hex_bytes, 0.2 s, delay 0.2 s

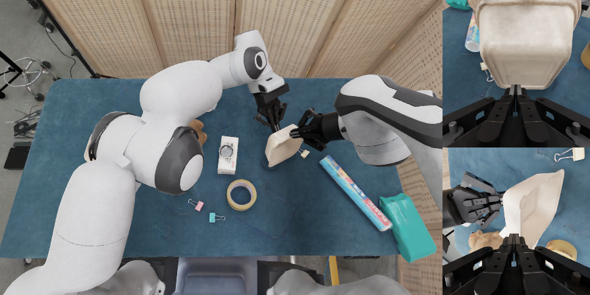R 229 654 306, -56 80 21, 37 47 -80, 1. L 197 763 375, 37 68 -63, -87 2 -49, 1. Camera 856, 0 93 37, 100 0 0

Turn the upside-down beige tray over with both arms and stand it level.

7FB7D77E18258077E5FFB800800800800800800FFB
